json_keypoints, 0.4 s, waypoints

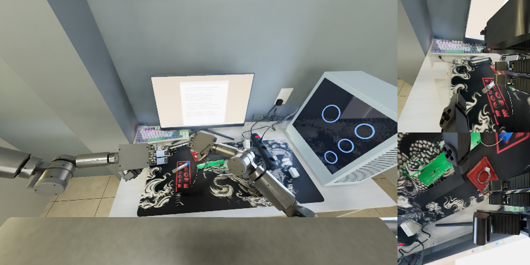R 512 -31 65, 23 -26 -94, -86 -50 -7, 59, tips -59 -58 142, -74 -124 141, -51 -145 140, -5 -90 65. L 394 219 146, 36 17 -92, 58 -81 8, 80, tips -58 68 138, -75 157 130, -53 183 130, -11 105 32. Base. Camera 57 -1 696, 69 -1 -72, 0 -100 1
{"right": {"points": [484.9, 0.3, 177.4, 546.0, -10.9, 67.4, 478.0, -50.7, 62.0], "thumb": [-58.6, -57.7, 141.9], "index": [-74.0, -124.5, 140.7], "middle": [-51.1, -144.8, 139.5], "ring": [-5.4, -90.3, 65.3]}, "left": {"points": [350.6, 199.0, 256.5, 423.0, 178.3, 150.5, 365.1, 259.7, 142.5], "thumb": [-58.4, 68.0, 138.5], "index": [-74.7, 157.0, 129.8], "middle": [-52.8, 183.0, 129.7], "ring": [-11.0, 104.6, 32.4]}, "base": [0.0, 0.0, 0.000]}

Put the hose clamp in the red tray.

{"right": {"points": [474.8, -9.7, 179.9, 538.5, -25.7, 69.2, 455.2, -67.0, 66.3], "thumb": [-58.6, -54.8, 143.4], "index": [-76.2, -128.4, 142.3], "middle": [-53.4, -149.1, 140.9], "ring": [-5.5, -90.2, 64.7]}, "left": {"points": [350.7, 199.0, 256.3, 423.9, 177.1, 150.4, 364.3, 261.0, 142.1], "thumb": [-58.1, 68.6, 138.1], "index": [-74.5, 156.5, 129.8], "middle": [-52.5, 182.5, 129.7], "ring": [-11.0, 104.6, 32.3]}, "base": [-0.3, 0.3, -0.001]}
